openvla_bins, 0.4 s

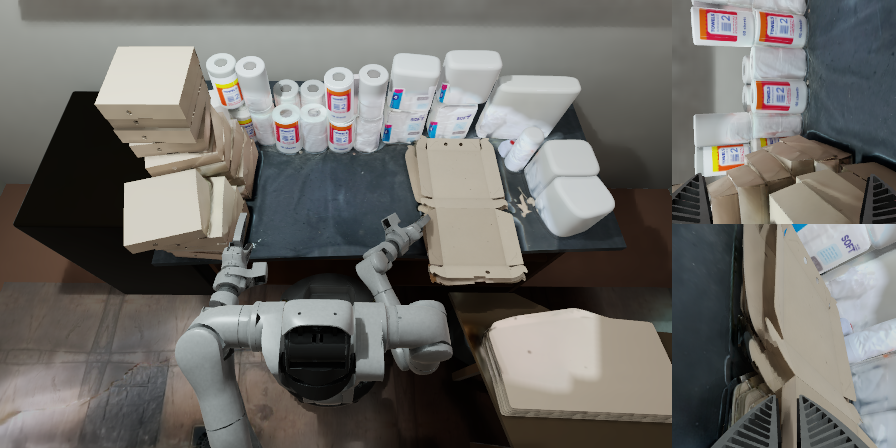R 346 -21 1469, 63 -42 66, 54 -38 -75, 13. L -283 22 1206, 3 -66 75, -1 75 67, 119. Camera 1370, 0 -46 -89

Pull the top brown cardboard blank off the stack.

129 126 123 129 127 129 0 128 128 128 128 128 128 252
